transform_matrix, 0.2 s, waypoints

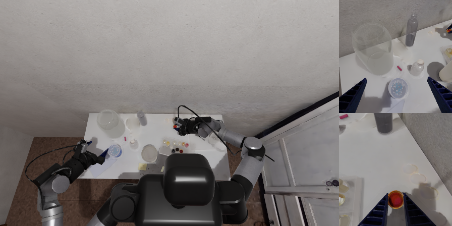R 440 -2 60, 26 72 -65, 94 -33 1, 26. L 245 418 291, 75 -31 -58, -38 -93 0, 103. Camera 47 31 1208, 40 1 -92, 1 -100 0
right matrix: 0.212 0.943 0.257 0.440 0.612 -0.333 0.717 -0.002 0.762 0.005 -0.648 0.060; gripper: 0.026
left matrix: 0.540 -0.379 0.751 0.245 -0.225 -0.925 -0.306 0.418 0.811 -0.004 -0.585 0.291; gripper: 0.103

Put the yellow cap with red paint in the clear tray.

right matrix: 0.206 0.947 0.248 0.407 0.613 -0.322 0.721 -0.015 0.762 0.003 -0.647 0.069; gripper: 0.015
